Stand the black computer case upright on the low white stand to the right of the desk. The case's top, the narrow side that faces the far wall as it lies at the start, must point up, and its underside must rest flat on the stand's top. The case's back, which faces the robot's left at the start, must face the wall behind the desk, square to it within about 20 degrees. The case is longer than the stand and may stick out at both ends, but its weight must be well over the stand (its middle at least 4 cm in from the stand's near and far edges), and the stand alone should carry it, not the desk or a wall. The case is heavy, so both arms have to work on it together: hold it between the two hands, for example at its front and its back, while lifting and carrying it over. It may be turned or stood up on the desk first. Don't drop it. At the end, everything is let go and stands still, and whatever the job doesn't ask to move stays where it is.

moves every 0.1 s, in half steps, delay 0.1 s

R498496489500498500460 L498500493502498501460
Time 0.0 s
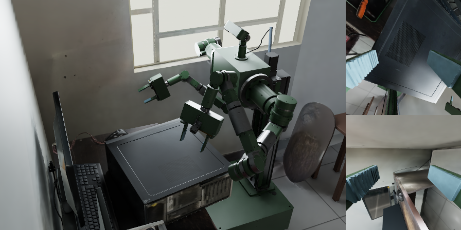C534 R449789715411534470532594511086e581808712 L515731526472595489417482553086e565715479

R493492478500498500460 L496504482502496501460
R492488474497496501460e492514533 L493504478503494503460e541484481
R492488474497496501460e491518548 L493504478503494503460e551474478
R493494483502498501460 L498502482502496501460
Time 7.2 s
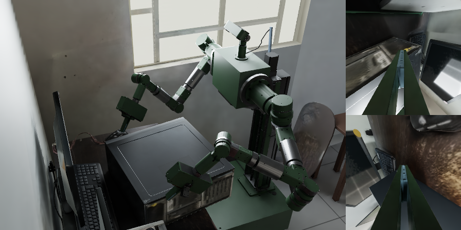C534 R433779612462566435564570533000e503794693 L491757481437578501424439479000e612733468

R495500473500496494500 L496524492503494503500
R495500473500496494500e475482499 L496526492504494501500
R497500473502496494500e471482502 L496526492
R494500475502496494500 L496526492502496501500
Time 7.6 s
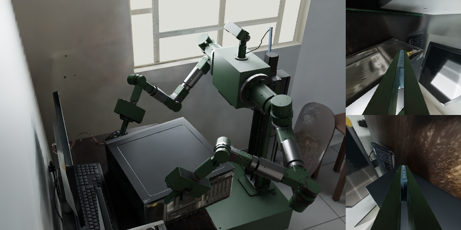C534 R433779605468568434566566536000e499790690 L489760480435576501426437475000e614735468

R494502475500494494500 L496526494504494501500
R494502475500494494500 L498526495
R497502473503496492500 L498526495502496501500
R497502473503496492500 L498526495
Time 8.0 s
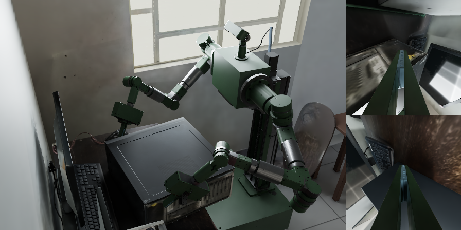C534 R432779600474570433567563539000e496786689 L488764479434575501428437472000e615736469

R495502473500494494500e475478498 L499528496502496501500
R495504473500494494500e475478499 L498526495
R494504475503496492500 L498526495502496501500
R494502475501496492500 L497526497
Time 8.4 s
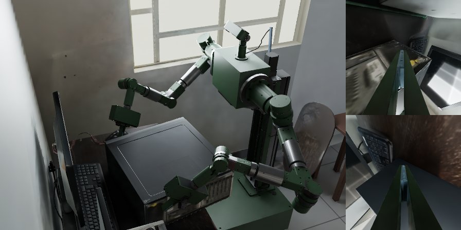C534 R432780594481572433569559543000e492781687 L487768478433574500430436469000e616737469

R494506476500494494500 L499528497502498501500
R493514478502494494500 L499528496
R493516478503496492500 L501528496503496499500
R493516478501496492500 L499528497
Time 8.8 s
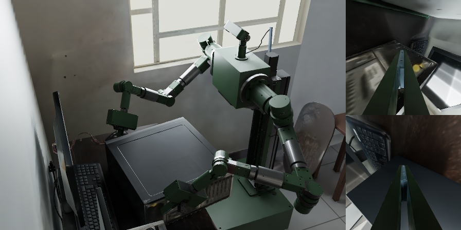C534 R431782589487573433570555546000e490776684 L486772478432573500431435467000e617738469

R493514478500496494500 L499528497
R493514478500496494500 L499528497502498501500
R495514479501494492500e480474497 L499526497
R493514483502496494500e479474499 L501526498
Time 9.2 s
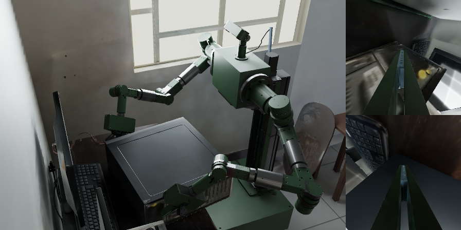C534 R430785583494573432571551549000e488772682 L485776478431572500432435465000e617739469

R491514490501498496500 L501522498500498500500
R493518495 L503520499
R494518498 L503520499
R496516499 L503520499
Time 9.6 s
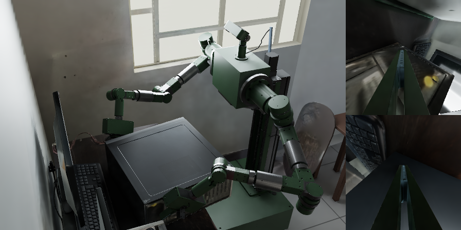C534 R430788581497574433571549550000e486770682 L485780478430572500433435464000e618740469

R496516501501498498500 L501518498
R496514501 L501516498
R496512501 L503514499
R496512501 L503514497
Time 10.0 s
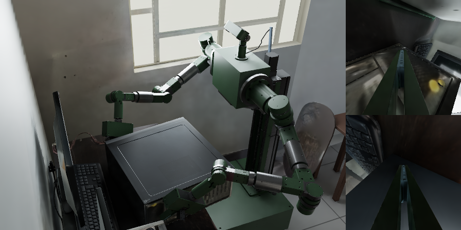C534 R429791580499574433571548551000e486770682 L485782478430572499433435464000e618740470

R496510501 L503514497501498498500
R496510501 L503514499
R496508501 L503512499
R497506501 L503510499
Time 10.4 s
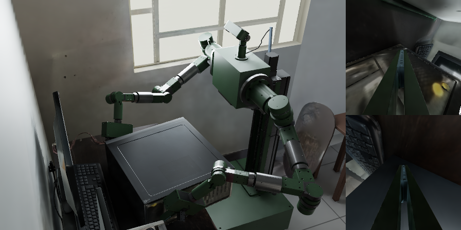C534 R429792580498574433571548551000e486770682 L485783478431572499433435463000e618741470

R497508501 L503510499
R497508503 L503512499
R497508503501500498500 L503512499
R497508503 L503512499
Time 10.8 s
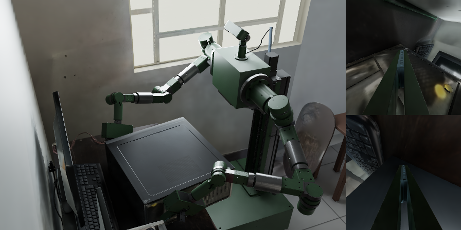C534 R429793580499574433571548551000e486770682 L485784478431572499433435463000e618741470

R497506503 L503510499
R497506501 L503510497
R497506501 L503510499
R497506503 L503510499
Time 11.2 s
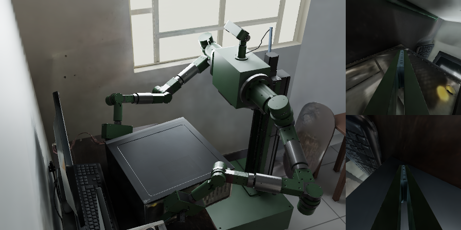C534 R429794580499574433571548551000e486770682 L485784478431572499433435463000e618741470

R497506503 L503510499
R497506501 L503510499
R497508501 L503510499
R495508502 L503510497
